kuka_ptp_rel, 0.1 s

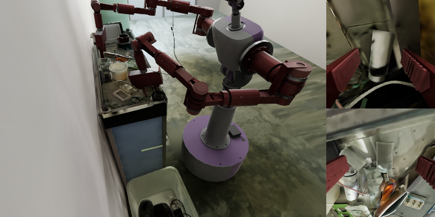R joints 25 62 7 -30 84 97 15, 764 -496 87, 8 0 -100, -22 -98 -1, 92. L joints -18 103 -15 -53 -92 109 42, 546 14 47, -21 3 -98, -92 33 20, 56. Base. Camera 730 799 697, -22 -69 -69, -95 31 0

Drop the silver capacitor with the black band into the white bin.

L: PTP_REL {A1 0.37, A2 -0.15, A3 0.14, A4 -0.28, A5 0.16, A6 -0.21, A7 -0.06}
L: GRIP(54.3)
